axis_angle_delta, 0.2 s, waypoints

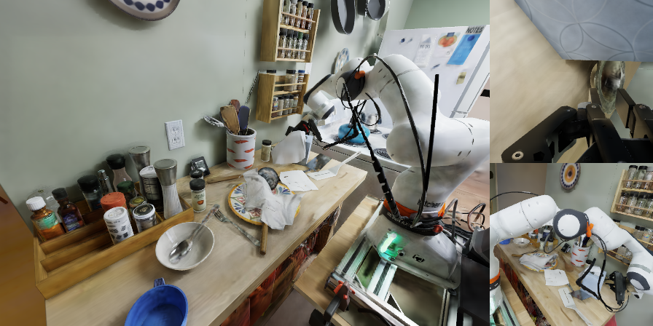R 610 -286 50, 22 77 -59, 30 53 80, 23. Camera 21 644 473, 62 -63 -46, -70 -72 4

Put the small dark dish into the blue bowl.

position: 0.0 1.4 -1.4; rotation: -0.88 -0.48 -0.08 1.7; gripper: 2.3
